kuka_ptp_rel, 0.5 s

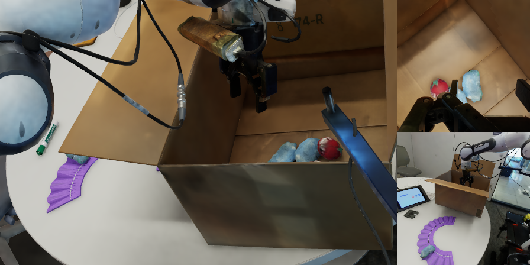R joints -12 44 -7 -74 9 99 12, 629 -169 205, -30 17 -94, 56 83 -2, 74. Camera -4 -561 871, 56 48 -67, 31 -88 -36

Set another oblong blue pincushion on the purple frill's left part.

PTP_REL {A1 -0.67, A2 5.44, A3 0.37, A4 0.54, A5 0.31, A6 4.81, A7 -1.24}
GRIP(73.6)
